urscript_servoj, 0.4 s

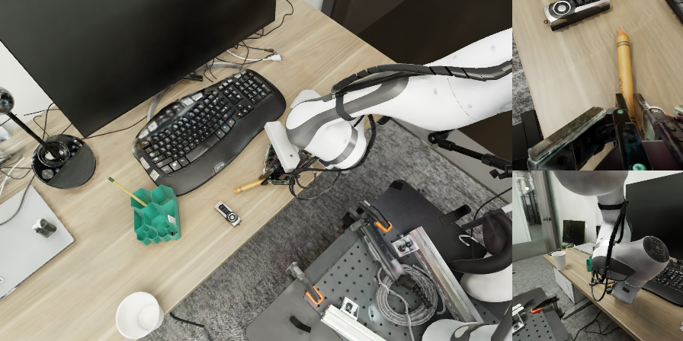R joints -44 47 38 -120 31 160 62, 587 33 17, 20 58 -79, 95 -31 0, 14. Camera 309 311 857, 34 -30 -89, -64 -77 1
servoj([-0.7744, 0.8287, 0.6614, -2.1019, 0.5326, 2.7931, 1.0810])
rq_move(215)

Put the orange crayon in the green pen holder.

servoj([-0.5087, 0.5405, 0.5367, -2.1624, 0.3842, 2.7725, 1.3346])
rq_move(255)
